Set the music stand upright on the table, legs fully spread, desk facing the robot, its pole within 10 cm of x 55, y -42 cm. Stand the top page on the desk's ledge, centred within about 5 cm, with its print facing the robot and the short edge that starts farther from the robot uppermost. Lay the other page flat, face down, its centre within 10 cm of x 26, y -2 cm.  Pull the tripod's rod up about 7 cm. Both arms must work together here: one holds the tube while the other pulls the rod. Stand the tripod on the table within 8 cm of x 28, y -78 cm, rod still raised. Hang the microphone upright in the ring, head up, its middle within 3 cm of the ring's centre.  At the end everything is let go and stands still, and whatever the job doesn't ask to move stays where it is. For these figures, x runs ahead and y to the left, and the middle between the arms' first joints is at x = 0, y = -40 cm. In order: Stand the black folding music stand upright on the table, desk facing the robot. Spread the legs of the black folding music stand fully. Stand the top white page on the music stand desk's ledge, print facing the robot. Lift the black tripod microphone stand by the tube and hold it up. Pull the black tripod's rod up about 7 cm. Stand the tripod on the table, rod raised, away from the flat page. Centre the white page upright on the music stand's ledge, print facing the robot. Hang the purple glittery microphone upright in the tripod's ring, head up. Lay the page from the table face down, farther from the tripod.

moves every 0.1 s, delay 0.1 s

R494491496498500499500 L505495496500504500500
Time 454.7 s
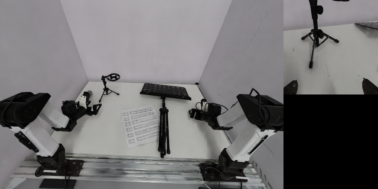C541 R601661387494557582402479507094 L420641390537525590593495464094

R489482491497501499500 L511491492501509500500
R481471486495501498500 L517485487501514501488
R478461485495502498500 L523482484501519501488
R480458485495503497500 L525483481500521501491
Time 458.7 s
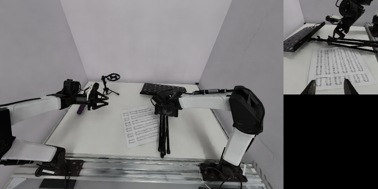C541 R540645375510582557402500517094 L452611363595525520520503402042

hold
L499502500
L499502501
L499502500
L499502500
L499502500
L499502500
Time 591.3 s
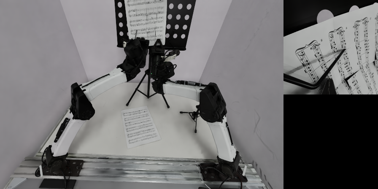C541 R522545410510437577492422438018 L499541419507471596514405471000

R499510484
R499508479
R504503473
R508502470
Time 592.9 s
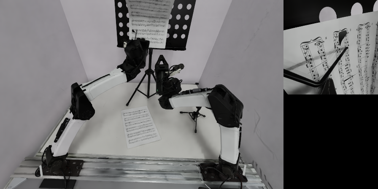C541 R527561396503442582485419443018 L500542419507472596514405471000

R506488488 L499497499
R506488490 L499497498
R506488491 L499497499
R506488491 L498497499
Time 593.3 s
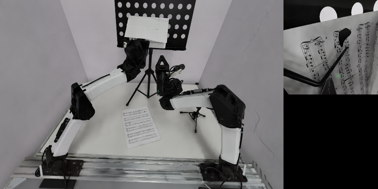C541 R527561396503442582485419443018 L500542419507472596514405471000

R506487491 L498497499
R505488491 L499497499
R504491494 L499497499
R502496498 L499497499
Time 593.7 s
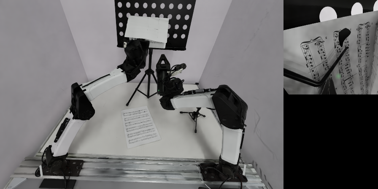C541 R528558393505442581486419443018 L500542419507472596515405471000

L498497499
R498503502 L499497499
R498503502 L498497499
R498502502 L499497499
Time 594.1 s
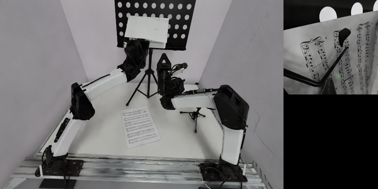C541 R529557393506442581485419443018 L500542419507472596515405471000

R498502502 L499497499
R498502502 L499497499
R498502502 L499498499
R498502502 L499497499
R498502502 L498497499
R498502502 L499498499
R498497507499497499495 L499498499
R498491512499493500495 L499498500
R498484517500490500492 L499498500
R500475519501487502495 L499498500
R502466517503486503494 L499498499
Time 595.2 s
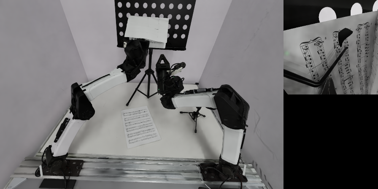C541 R527558399500445583486417445007 L499542419507471596514405471000

R502461514503484504500
R501459509504484504494
R500459505504484504500
R500458501505484503500
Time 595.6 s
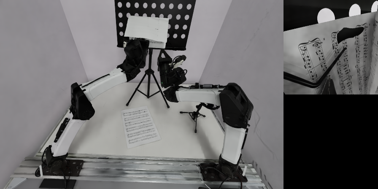C541 R527551404490444583494418444000 L499542419507471596514406471000

R500458497505484502500
R502457495505484501500
R504455493506485502500
R504454492506485502500
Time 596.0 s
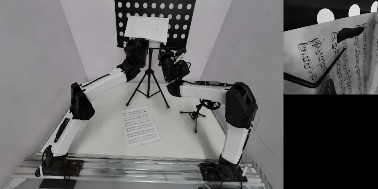C541 R526545406481444580500418443000 L499541419507471596514406471000

R504454492506486502500
R504456492506487501500
R505457492506488501500
R506457493507491500500
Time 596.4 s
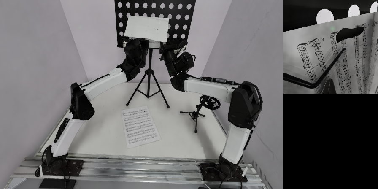C541 R526537406471442576505420441000 L499541419507471596514406470000

R507457493507493499500
R507458494508496498500
R507462496508499497500
R506466498507501496500
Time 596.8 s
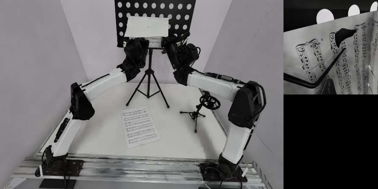C541 R527526406466438571506423436000 L499541419507471596514406470000

R504470502507502494500
R502476506506503493500
R501480510506504492500
R500486512505505491500
